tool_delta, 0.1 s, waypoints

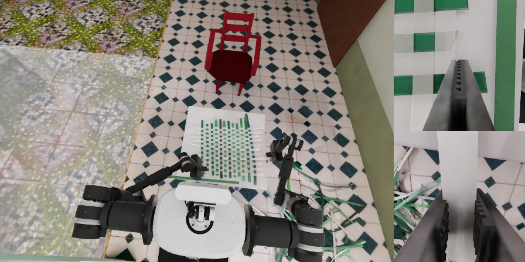R 557 1458 629, 0 100 0, 1 0 100, 15. L 76 1443 515, 44 90 -2, -5 0 -100, 0. Camera 1465, 2 87 50, 100 -3 0

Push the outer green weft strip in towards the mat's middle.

R500500500500499501485 L500500502500500500501
